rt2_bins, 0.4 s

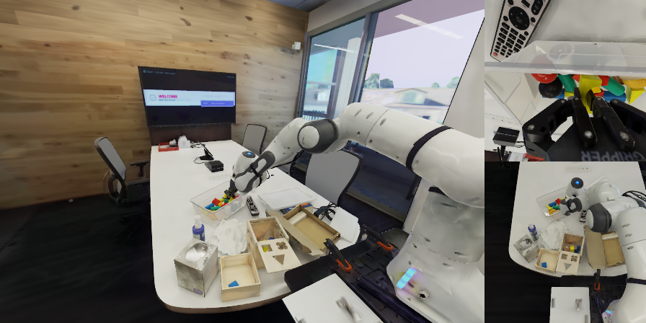R 786 250 87, 41 14 -90, -45 89 -7, 16. Camera -106 577 656, 86 -39 -34, -41 -91 2

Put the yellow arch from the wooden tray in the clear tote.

0 128 128 126 128 128 128 241
